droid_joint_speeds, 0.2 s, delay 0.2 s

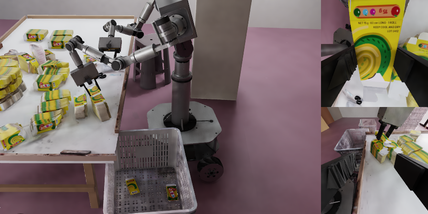R joints 141 -89 -92 -89 56 73 -44, 512 38 236, 15 86 -49, 98 -18 -1, 72. L joints 6 92 -84 -45 -22 126 -145, 601 275 156, -34 9 -94, 89 34 -30, 55. Base. Camera 422 1972 1178, -10 -82 -56, -99 13 0

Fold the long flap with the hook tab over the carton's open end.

[0.00, 0.00, 0.00, 0.00, 0.00, 0.00, 0.00, 0.00, -0.06, -0.01, -0.03, -0.11, -0.02, 0.16, -0.05, 0.27, 0.000, 0.000, 0.00]
